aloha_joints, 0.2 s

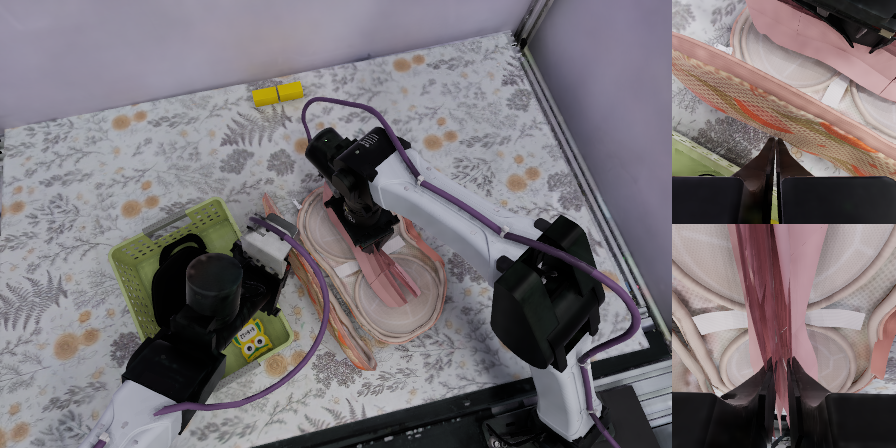R joints 28 128 107 -69 0 12, 346 -110 64, 0 0 -100, 28 -96 0, 9. L joints -37 88 50 5 8 4, 332 36 135, 59 -61 -53, -71 -70 0, 0. Camera 149 -3 772, 33 -8 -94, -24 -97 0
[-0.639, 1.533, 0.881, 0.086, 0.134, 0.078, 0.00, 0.492, 2.232, 1.867, -1.207, 0.003, 0.207, 0.11]

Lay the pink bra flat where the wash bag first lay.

[-0.639, 1.533, 0.881, 0.086, 0.134, 0.078, 0.00, 0.480, 2.204, 1.944, -1.334, 0.000, 0.194, 0.00]
